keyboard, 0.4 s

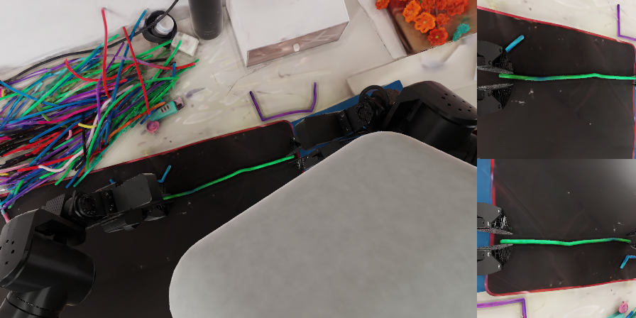R 114 849 139, -47 87 -17, -32 1 95, 13. L -149 853 52, 47 87 15, 30 0 -95, 13. Camera 868, 0 99 16, 100 0 0

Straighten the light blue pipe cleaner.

R> a71 r29 s6 q12 L> a32 r26 w9 e19
